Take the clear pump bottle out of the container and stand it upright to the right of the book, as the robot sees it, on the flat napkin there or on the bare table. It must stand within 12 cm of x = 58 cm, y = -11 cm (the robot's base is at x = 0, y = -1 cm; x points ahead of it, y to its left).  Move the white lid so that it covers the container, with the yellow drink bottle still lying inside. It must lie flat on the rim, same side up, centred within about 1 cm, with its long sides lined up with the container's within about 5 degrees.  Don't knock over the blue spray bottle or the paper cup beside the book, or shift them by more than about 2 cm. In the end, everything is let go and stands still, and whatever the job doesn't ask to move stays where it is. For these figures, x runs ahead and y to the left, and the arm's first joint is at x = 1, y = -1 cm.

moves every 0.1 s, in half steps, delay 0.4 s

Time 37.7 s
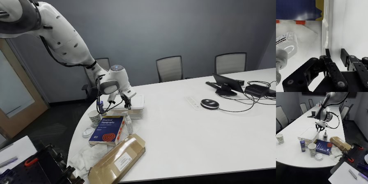C527 R470612411503595530508470595029e411474329

hold
hold
R500506500
R502512501
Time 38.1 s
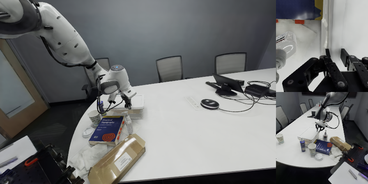C527 R470612411504595530508470595029e411474329

R502518501
R502520501
R503522503
R503518503
R503512503
R502508501
R500508500
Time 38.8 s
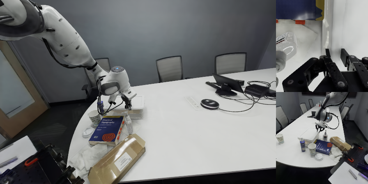C527 R470614411503596529508471595029e411476329

R498508499
R498508499
R498508499
R500508497
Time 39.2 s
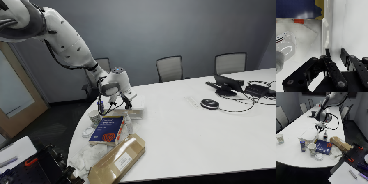C527 R470615412504595530508470595029e412477330

R500506497
R500506497502498501517
R498506496502498501517
R498504496499498502517
R500500497500500500511
R500478503
R500462503
R499422502
